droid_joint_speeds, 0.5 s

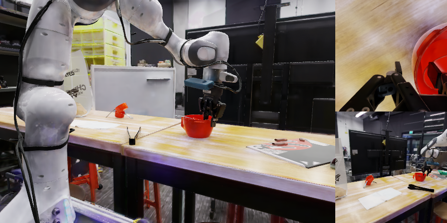R joints -17 8 -19 -113 11 121 -9, 491 -321 69, 5 9 -99, 55 83 10, 44. Camera -390 -576 243, 88 45 -14, 45 -89 1

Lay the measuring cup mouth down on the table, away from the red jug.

[0.00, 0.00, 0.00, 0.00, 0.00, 0.00, 0.00, 0.44]
